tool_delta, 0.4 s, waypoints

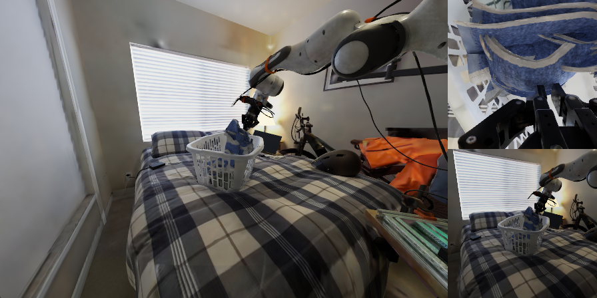R 130 98 870, -39 92 3, -61 -29 74, 11. Camera 415, 0 24 97, 100 0 0

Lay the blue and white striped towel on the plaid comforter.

R547501419492514518490
